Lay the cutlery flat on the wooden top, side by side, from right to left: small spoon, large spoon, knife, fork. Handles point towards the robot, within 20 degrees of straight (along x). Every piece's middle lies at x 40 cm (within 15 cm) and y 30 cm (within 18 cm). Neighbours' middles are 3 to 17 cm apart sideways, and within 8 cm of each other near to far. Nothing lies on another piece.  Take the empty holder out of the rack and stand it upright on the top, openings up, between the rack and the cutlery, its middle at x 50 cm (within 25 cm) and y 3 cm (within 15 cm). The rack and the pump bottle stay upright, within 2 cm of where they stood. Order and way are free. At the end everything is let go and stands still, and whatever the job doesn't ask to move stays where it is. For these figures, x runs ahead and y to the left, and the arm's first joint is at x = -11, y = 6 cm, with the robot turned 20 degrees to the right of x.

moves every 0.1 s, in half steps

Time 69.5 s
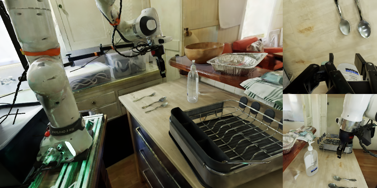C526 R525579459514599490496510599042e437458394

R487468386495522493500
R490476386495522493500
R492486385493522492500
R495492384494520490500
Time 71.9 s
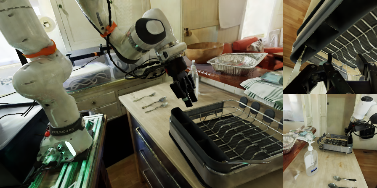C526 R540577369531587463562511578048e424454379

R507512403499520490500
R511514405499520490500
R515512405497520489500
R518512404497522489500
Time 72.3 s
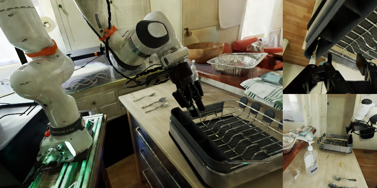C526 R541577354532585458571508570048e427454377

R521512404497520489500
R523512403497520489500
R523512403497520489500
R523512407498520492500
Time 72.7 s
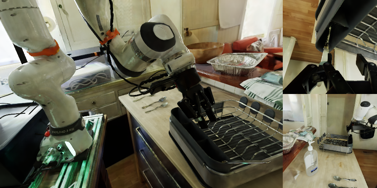C526 R544578340532582453579505561048e431455375

R518510432499514495500
R517510443499512495500
R514508451499510495500
R513508452499508495500
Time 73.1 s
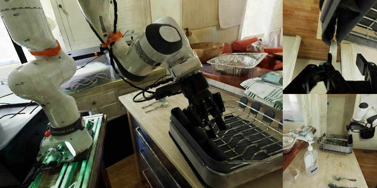C526 R546579331531580449583503556048e435456373

R511508456500508496500
R507508467
R506508473
R506506478501502498500
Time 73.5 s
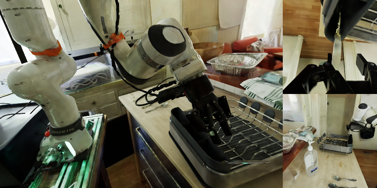C526 R547579326531580448585501553048e437457372

R506506478499502497500
R505506475
R505506475499504497500
R505506475
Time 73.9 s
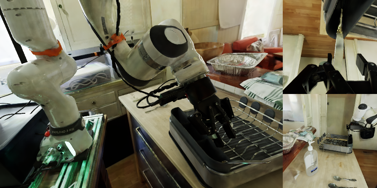C526 R547579324531579447586500551048e438457371

R504506481
R503506488
R501504491
R501504494
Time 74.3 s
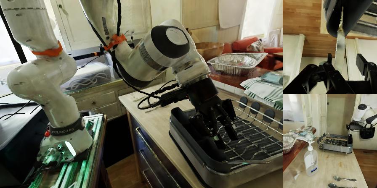C526 R548579322531579447586500550048e439457371

R500504493
R500504496
R499504497
hold
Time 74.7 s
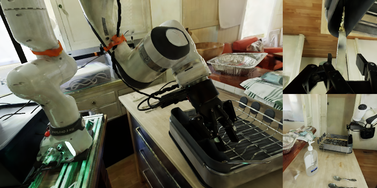C526 R548580321531579447586500550048e439457371

hold
hold
hold
hold
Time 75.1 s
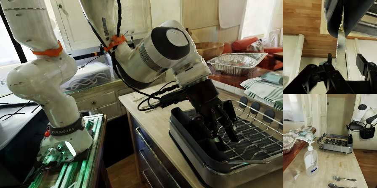C526 R548580322531579447586500551048e440458371

hold
hold
R507516488
R514530480
R515534478
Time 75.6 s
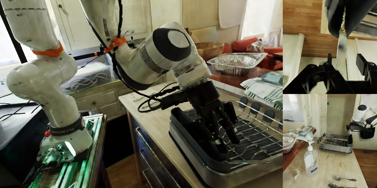C526 R548581320531579447586501551048e441458370

R517538478502502501495
R518536480501502498495
R517530482
R516526484
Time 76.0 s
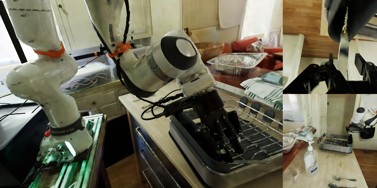C526 R550586318531579447586501551043e446460368

R511518488
R511514488
R510514490
R509514489
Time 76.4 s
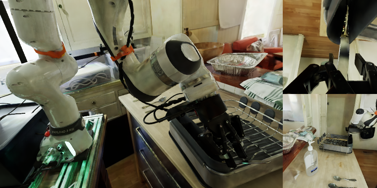C526 R551589316531579447586501551043e449462367

R508514491
R505510491
R506508494
R503504495
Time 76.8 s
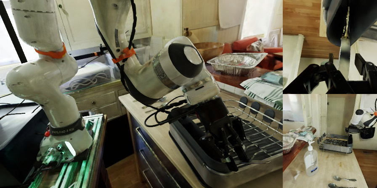C526 R552590315531579447586501551043e451462367

R502502497
hold
hold
hold
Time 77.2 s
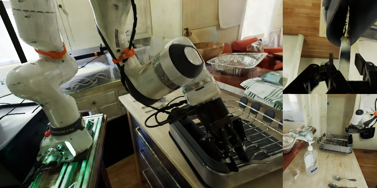C526 R552590315531579447586501551043e451463367

hold
hold
R502500501500500500460
R502500504500500500460
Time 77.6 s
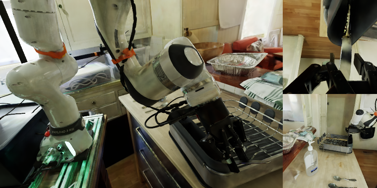C526 R552590314531579447586500551034e451463366

R502500504500500500461
R502500504500500500472
R501500503500500500481
R500500500500500500481
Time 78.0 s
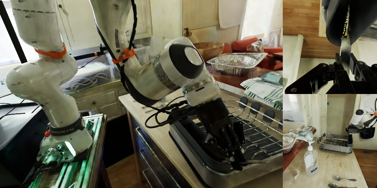C526 R552590315531579447586500551020e451463367

R500500500500500500481
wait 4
R501480498
R502460497
R505418491507500504490
R505380487509500508490
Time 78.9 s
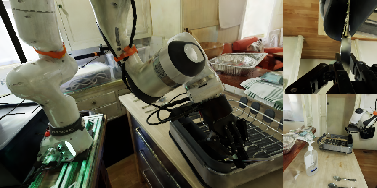C526 R554586314531580449587499550020e449462367

R503350483516498512490
R495340481519498515490
R484384488514496515490
R478432499509496512490
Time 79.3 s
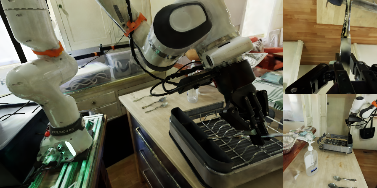C526 R557566311528585456587497550020e440458369

R475476504504496509490
R475500504502498508490
R475504504502498508490
R476504502502500508490
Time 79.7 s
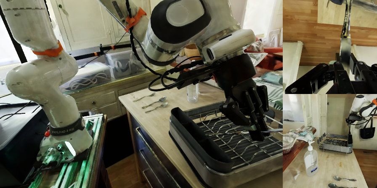C526 R556565311527586457586499551020e438457370

R480500502501500505490
R485494503
R489492503
R494494503
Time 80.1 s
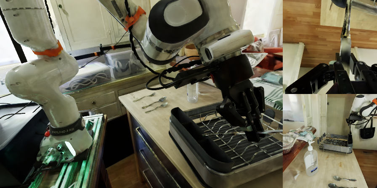C526 R554565312525587457586500551020e438457370

R496496502
hold
hold
hold
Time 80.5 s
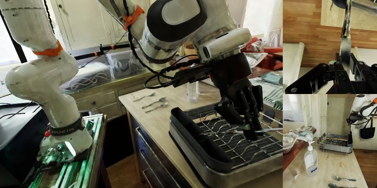C526 R554564312525587457586500551020e437457370

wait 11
R498504524501488505490
R492508553504478509490
R486510580505468515490
R481510597504462516490
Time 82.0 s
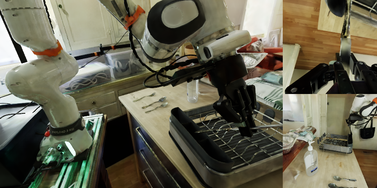C526 R554566318525589461581503559020e436457371

R473506604504458516490
R468504604503458518490
R465504602503458518490
R463504601504460516490
